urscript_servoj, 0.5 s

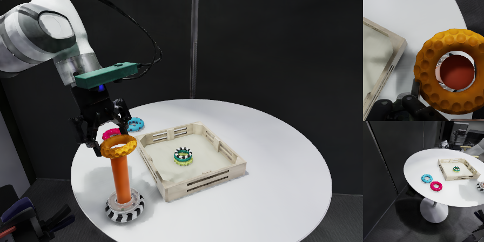R joints -1 -13 7 -155 -33 138 -68, 407 -34 196, 7 -42 -91, -99 -16 -1, 78. Camera 187 -491 533, 61 63 -48, 72 -70 1
servoj([-0.0256, -0.2225, 0.1256, -2.6966, -0.5826, 2.4148, -1.1811])
rq_move(27)

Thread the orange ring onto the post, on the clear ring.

servoj([-0.0633, -0.0286, 0.1195, -2.6984, -0.7796, 2.5676, -0.9896])
rq_move(65)
